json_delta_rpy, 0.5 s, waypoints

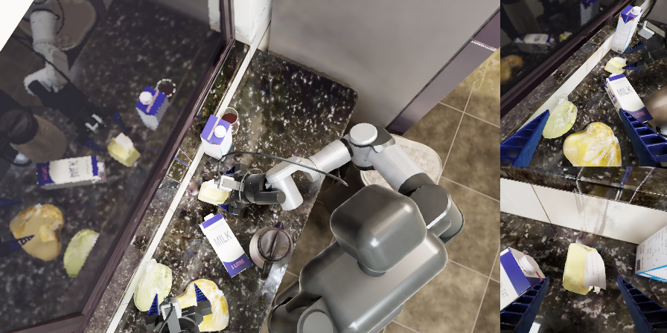R 427 138 83, 51 50 -70, 70 -72 0, 99. L 240 419 285, 75 -29 -59, -39 -92 -4, 103. Camera 159 244 1541, 18 -15 -97, -61 -79 1

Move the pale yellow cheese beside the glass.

{"right": {"position": {"x": 7.9, "y": 7.6, "z": -51.4}, "rotation": {"roll": -0.4, "pitch": 0.4, "yaw": -1.0}, "grip": 0.95}}
